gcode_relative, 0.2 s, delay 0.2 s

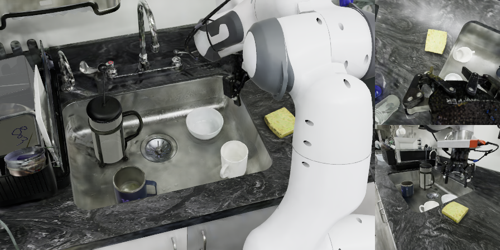R 572 -119 69, -19 -18 -96, -41 91 -9, 88. Camera -284 312 1001, 64 -19 -75, -27 -96 1

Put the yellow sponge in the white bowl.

G91 G1 X-4.6 Y-5.4 Z0.9 A0.5 B0.9 C-0.9 S88.4
